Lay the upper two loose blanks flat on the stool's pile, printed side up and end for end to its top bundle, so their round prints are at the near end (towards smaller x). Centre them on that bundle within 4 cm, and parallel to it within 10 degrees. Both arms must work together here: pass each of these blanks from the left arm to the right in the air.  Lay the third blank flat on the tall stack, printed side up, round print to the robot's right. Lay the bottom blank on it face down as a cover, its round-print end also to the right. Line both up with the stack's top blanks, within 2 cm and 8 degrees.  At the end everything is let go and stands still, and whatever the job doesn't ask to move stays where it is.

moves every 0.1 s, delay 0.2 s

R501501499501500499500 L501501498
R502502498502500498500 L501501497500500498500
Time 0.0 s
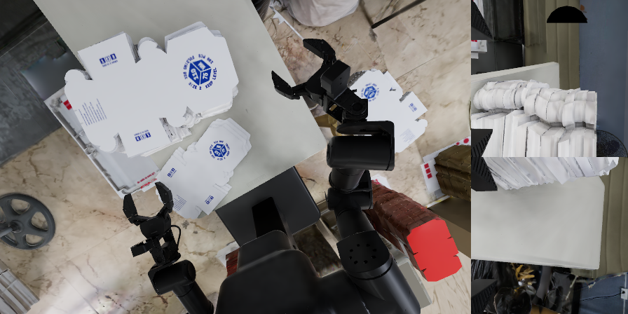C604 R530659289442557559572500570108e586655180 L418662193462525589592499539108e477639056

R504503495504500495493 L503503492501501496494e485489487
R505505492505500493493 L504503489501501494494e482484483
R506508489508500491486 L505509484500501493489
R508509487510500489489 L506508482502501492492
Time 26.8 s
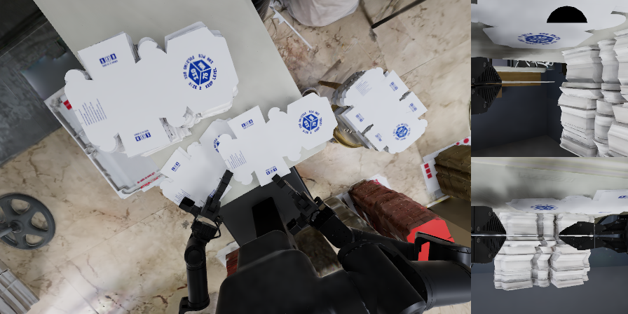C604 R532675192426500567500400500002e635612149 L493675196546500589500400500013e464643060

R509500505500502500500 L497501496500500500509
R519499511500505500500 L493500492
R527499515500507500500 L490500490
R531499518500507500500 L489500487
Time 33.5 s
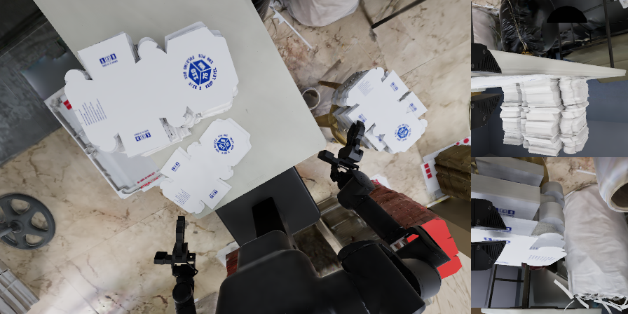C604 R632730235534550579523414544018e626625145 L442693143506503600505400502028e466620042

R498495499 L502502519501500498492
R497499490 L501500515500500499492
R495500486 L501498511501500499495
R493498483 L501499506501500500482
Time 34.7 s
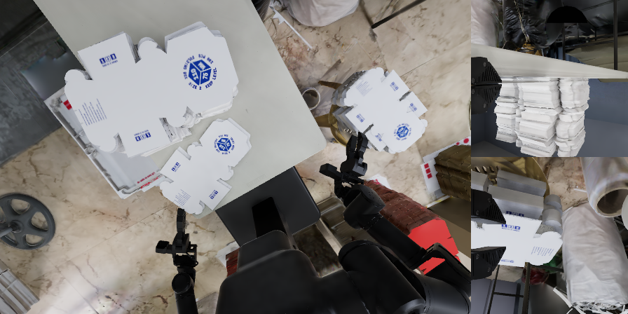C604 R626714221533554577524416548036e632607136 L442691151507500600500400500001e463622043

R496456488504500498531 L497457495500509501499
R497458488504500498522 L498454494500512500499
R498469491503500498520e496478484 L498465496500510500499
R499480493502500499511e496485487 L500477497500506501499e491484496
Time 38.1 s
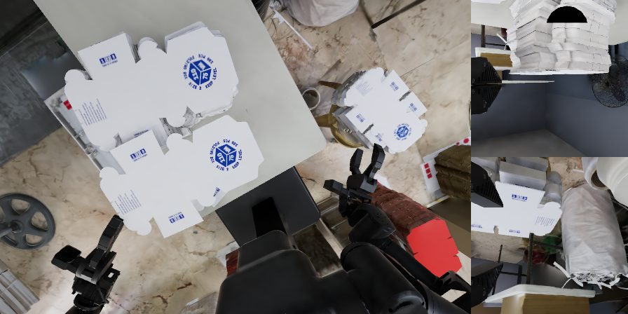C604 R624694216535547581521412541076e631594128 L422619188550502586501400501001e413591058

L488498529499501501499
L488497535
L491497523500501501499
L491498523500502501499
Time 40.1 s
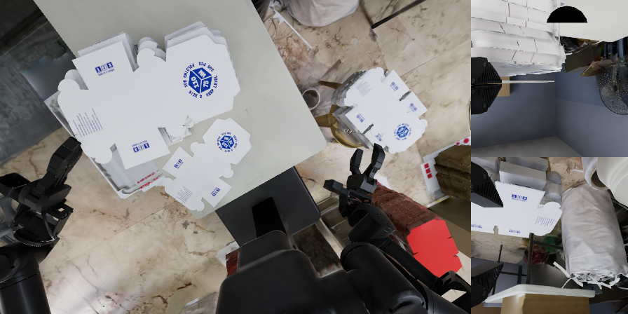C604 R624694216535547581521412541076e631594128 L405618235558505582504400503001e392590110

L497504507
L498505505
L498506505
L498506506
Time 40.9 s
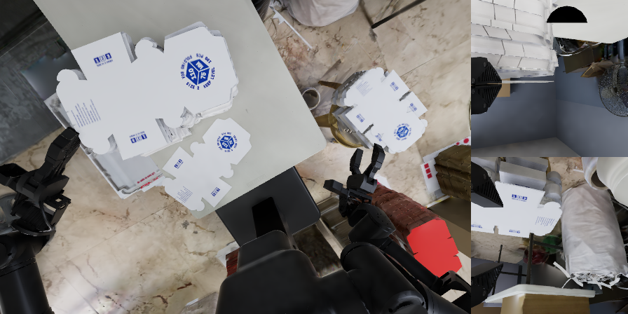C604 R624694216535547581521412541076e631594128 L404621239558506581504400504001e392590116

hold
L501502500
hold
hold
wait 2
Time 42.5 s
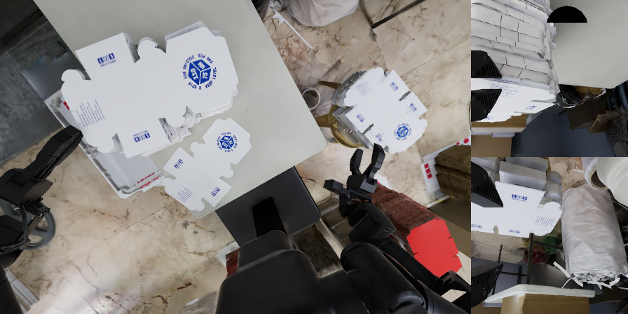C604 R624694216535547581521412541076e631594128 L405623240551551570537414535016e393580117

L497495498
L493500492
L491500489
L489496486
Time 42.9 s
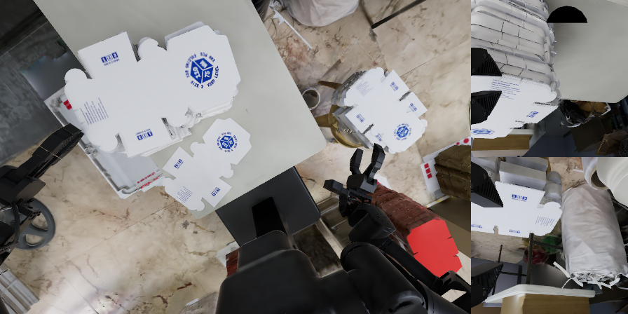C604 R624694216535547581521412541076e631594128 L404622239548558566543419539020e393576118

L486492484
L487488481
L488486479501500499500
L495492473503500498500
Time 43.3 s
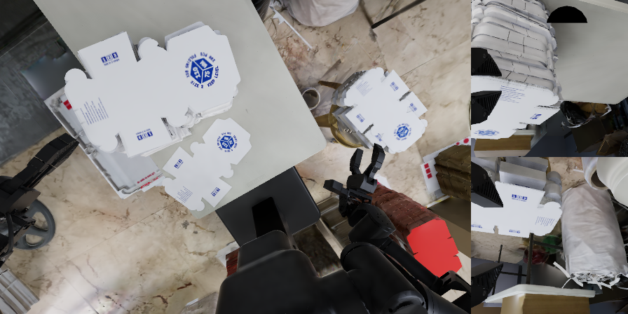C604 R624694216535547581521412541076e631594128 L400620233548558566544419540020e393577113

L500499468504499498500
L507508466505500498505
L512511469505501498505
L513513470505501498500
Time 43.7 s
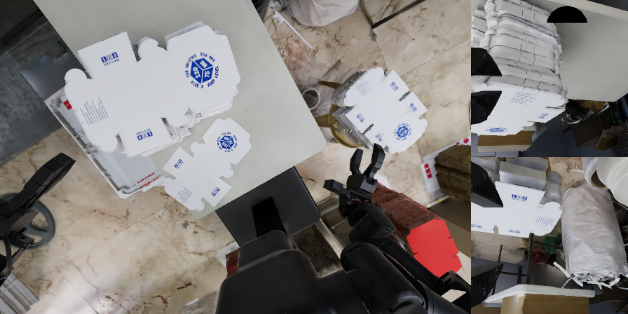C604 R624694216535547581521412541076e631594128 L400619220549553569541416535021e393580101

L513514470505500497500
L513515469504500497500
L513516469504500498500
L508510482503500499500
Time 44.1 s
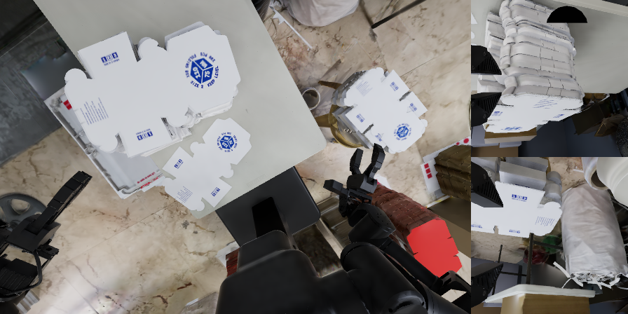C604 R624694216535547581521412541076e631594128 L405625208551547572539413529024e395586087

L508511482503500498500
L510514477504501498500
L510521470504500498500
L511522473504500498505
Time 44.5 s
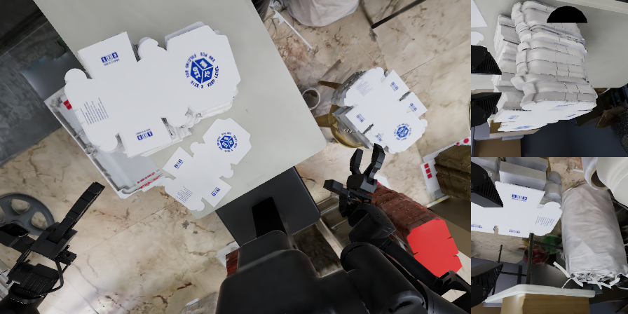C604 R624694216535547581521412541076e631594128 L408631199552542574537410524024e400591077

L510525475504500499505
L510525476504501499500
L509526478504501499500
L508529480504500500500
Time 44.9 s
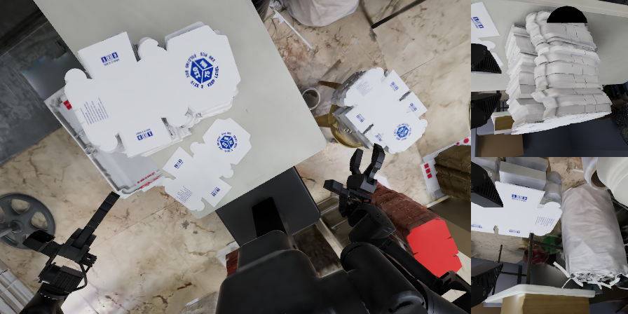C604 R624694216535547581521412541076e631594128 L413642187554536576537409517028e406596067

L509530480504500500500
L506518487
L505518487502500499500
L506523484504500500500
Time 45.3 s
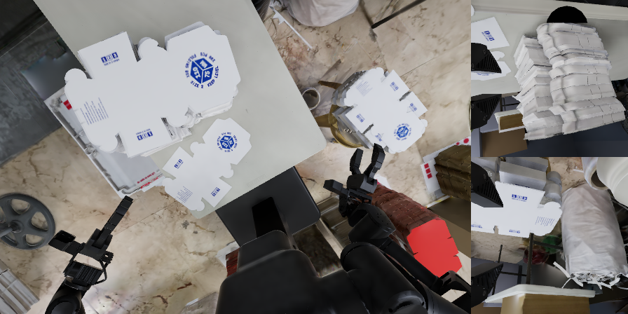C604 R624694216535547581521412541076e631594128 L415651181554532578537408512028e410599062

L508531479503500499500
L506518487
L505519487502500500500
L504525484504500501500
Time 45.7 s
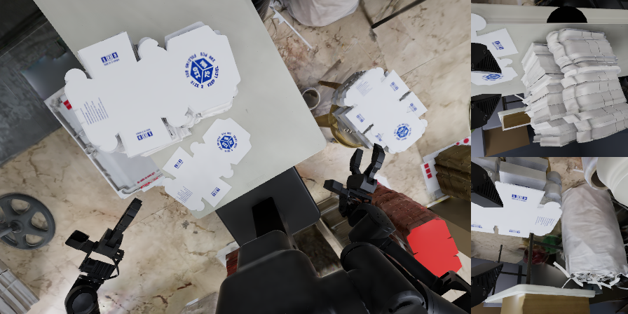C604 R624694216535547581521412541076e631594128 L418660175555528579537408507029e412601060

L507532479503500499500
L504520486
L504520487501500500500
L504524484504500501500
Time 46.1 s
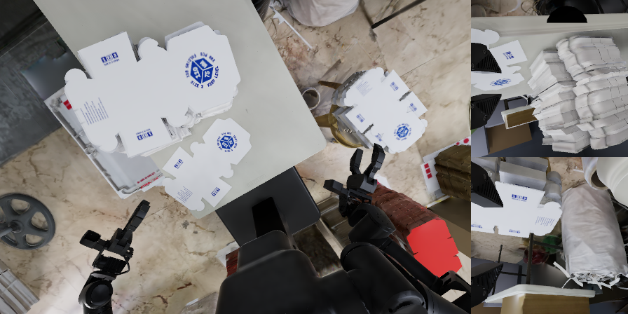C604 R624694216535547581521412541076e631594128 L420669169556525579537407503029e413602059

L506530480503500500500
L504520487
L503516490501500500500
L502514491502500500500
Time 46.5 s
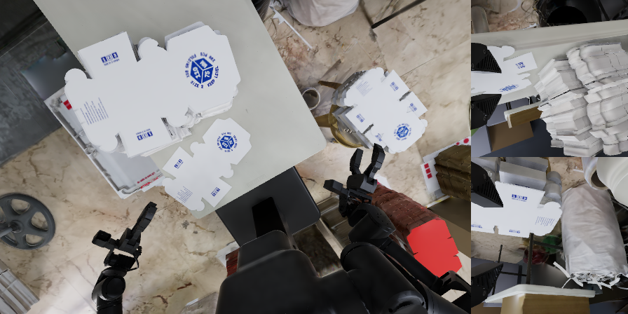C604 R624694216535547581521412541076e631594128 L423678163556522580538407499029e414604059

L503516490501500500500
L502512493
L501510495501500500500
L500508496
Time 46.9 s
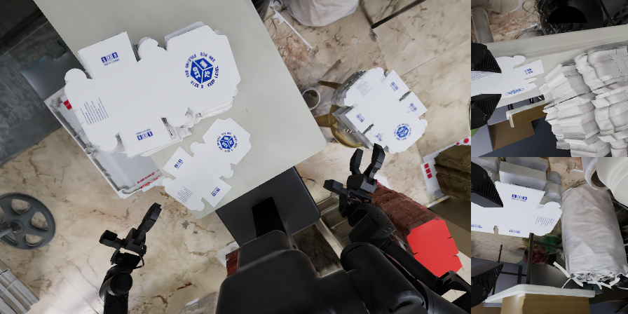C604 R624694216535547581521412541076e631594128 L424683159557520580538408496029e414606060

L500507496501500500500
L500506496
L500507496
L500506496501499500500
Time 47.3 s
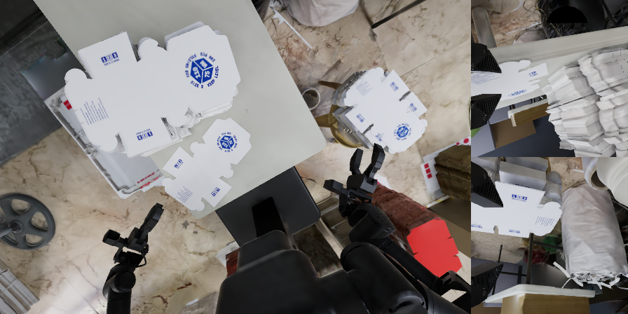C604 R624694216535547581521412541076e631594128 L425686157557518580538408494029e414608061

L499504498
L499502499
hold
hold
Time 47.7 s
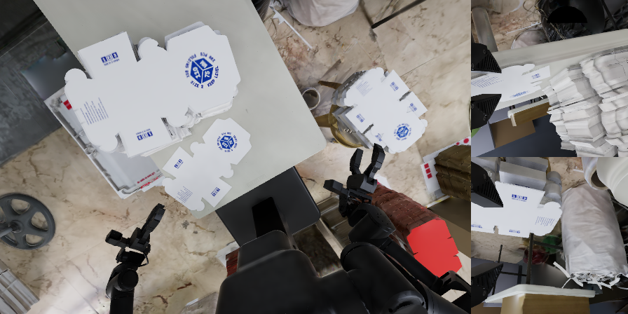C604 R624694216535547581521412541076e631594128 L425687156557518580538408494029e415610061

hold
L500502502500500498500
L501504503499499495500
L502508506498499489500
L504511508498498484500
L503513510498498483500
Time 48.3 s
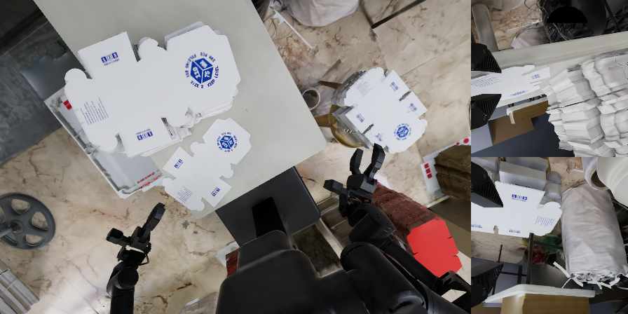C604 R624694216535547581521412541076e631594128 L426689157558514580530405495029e415614063

L504513511498498482500
L504511514498498486495
L506509515498498489495
L508504516499499494489
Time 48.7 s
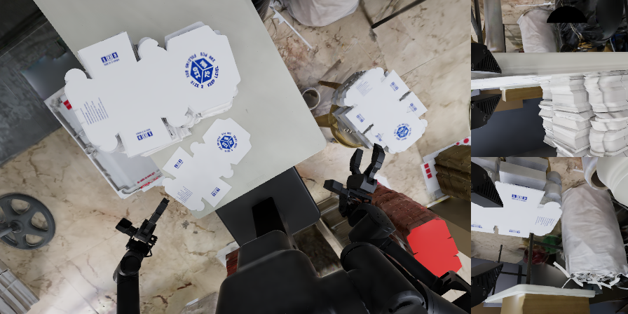C604 R624694216535547581521412541076e631594128 L428694161558503582506400499028e418624068

L510501517500500497491
L507499513500500499492
L506499509500500500495
L503499504500500500482
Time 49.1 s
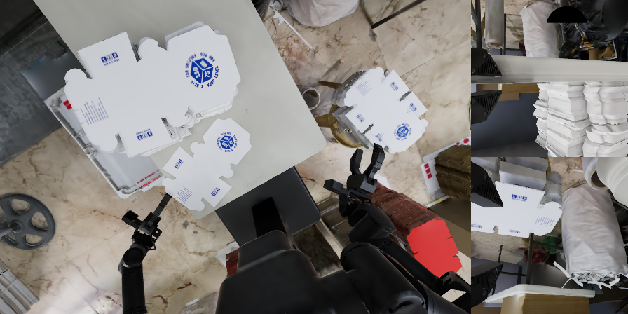C604 R624694216535547581521412541076e631594128 L432695167557501582501400501017e419629070

L501498502501500499483
L500499501501499500490
hold
L500500495
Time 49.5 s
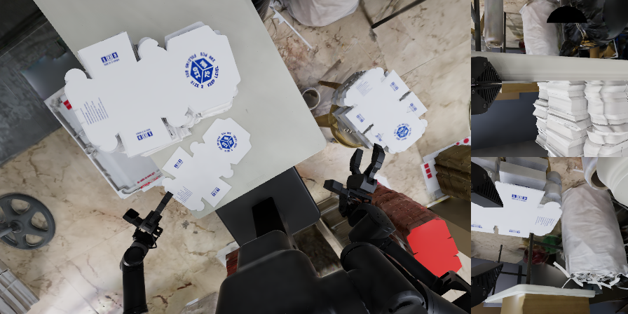C604 R624694216535547581521412541076e631594128 L432695168557500582501400500002e420629070

L498499490500498499500
L497500477500494500499
L496500468500492500499
L501501462499492499499
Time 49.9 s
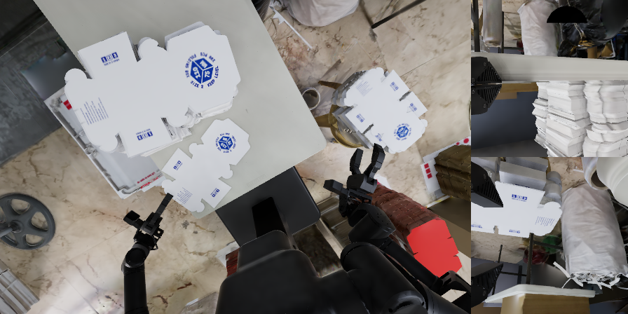C604 R624694216535547581521412541076e631594128 L431694164553499585501400499002e421627067

L502500462499492500499
L503500475499495500499
L506501477499494500499
L509499472500491500499
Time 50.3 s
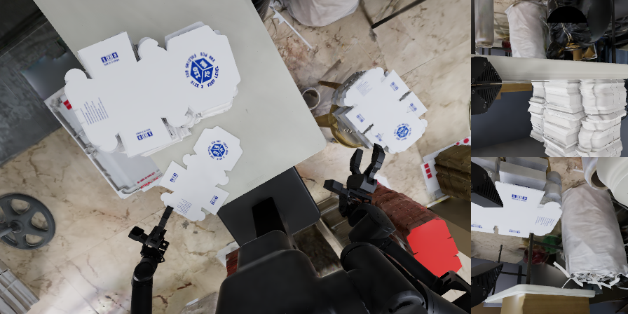C604 R624694216535547581521412541076e631594128 L431695149544500590501400500002e426621057

L512501473500492499499
L508501482500495499499
L502500493500498500516
L501500497500500500516
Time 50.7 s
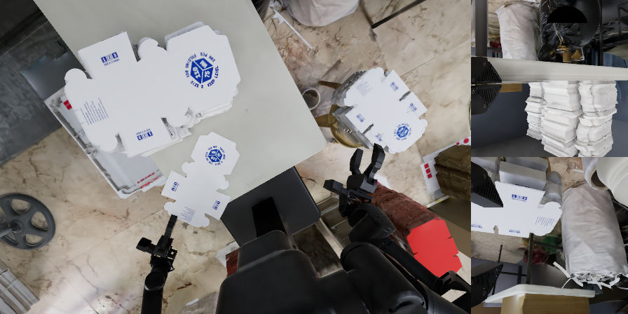C604 R624694216535547581521412541076e631594128 L434695141535500594500400500002e429619053

L499499500500503500513
L498499501500505500505
L495500504500510501500
L495501505500515501500
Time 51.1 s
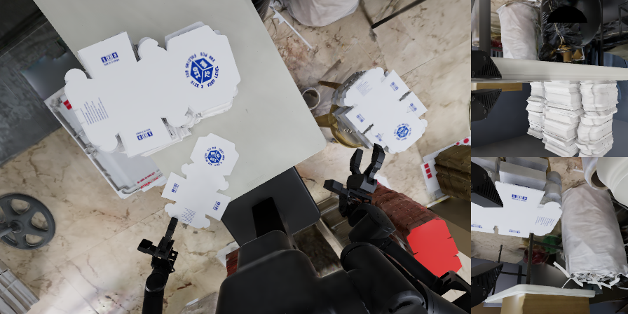C604 R624694216535547581521412541076e631594128 L435694141539500592500400500015e428619054

L491500507500517501500
L491500507500517501500
L492500508500517501500
L492500509500518500500
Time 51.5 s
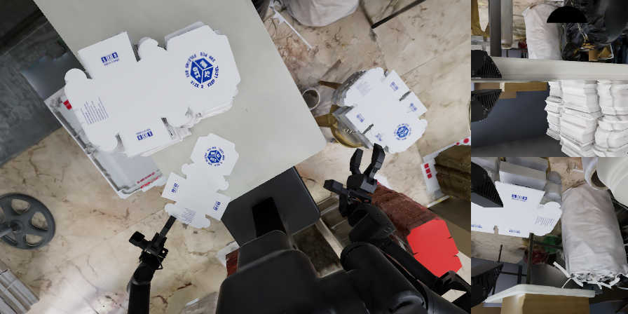C604 R624694216535547581521412541076e631594128 L433695142559500580500400500015e420621062

L492500510501518500500
L491500512501517501500
L493500512501516501500
L494499512501516501500
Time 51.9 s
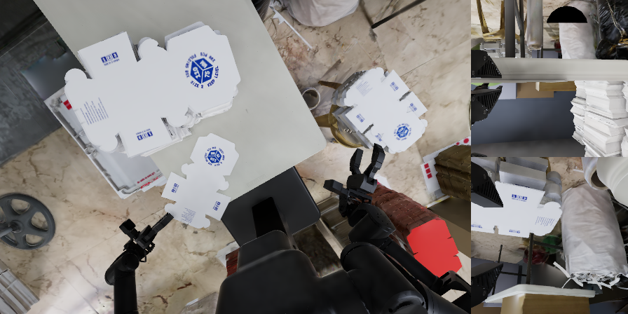C604 R624694216535547581521412541076e631594128 L431695144579500561500400500015e414626074

L495499510500511500500
L496499508500507500500
L499501503500503500484
L500500502501500500484
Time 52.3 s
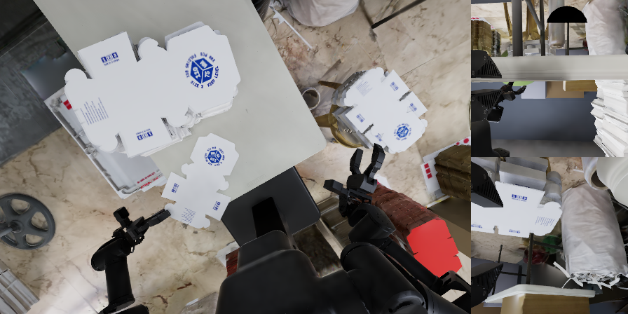C604 R624694216535547581521412541076e631594128 L429695147589500546500400500015e412630084

L501501500500500500490
Le497497502
L500496500e494492499
L499491498
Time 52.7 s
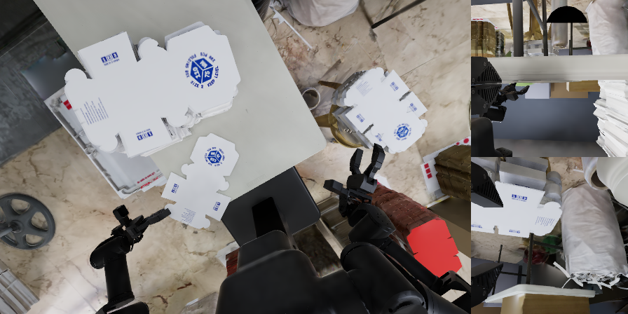C604 R624694216535547581521412541076e631594128 L430695148589499546500400499002e411629085

L496477497
L495468494
L490461490
L489460487
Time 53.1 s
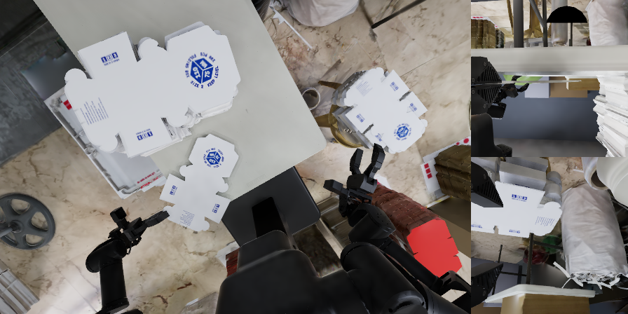C604 R624694216535547581521412541076e631594128 L427684146589500546500400500002e407621082

L491470489
L496481492
L500491496
L500497499
